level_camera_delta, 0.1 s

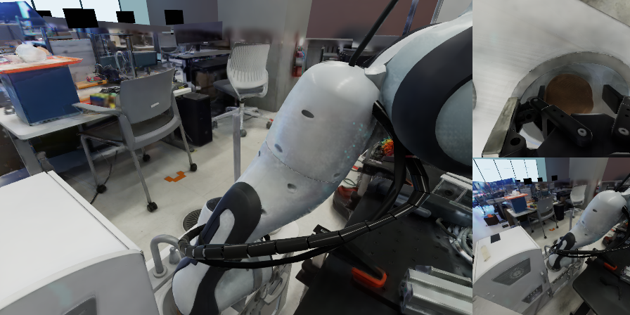R -96 651 360, -21 98 -4, -28 -10 -95, 82. Camera 631, 0 49 87, 100 0 0

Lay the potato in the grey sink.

R498483503501500500501
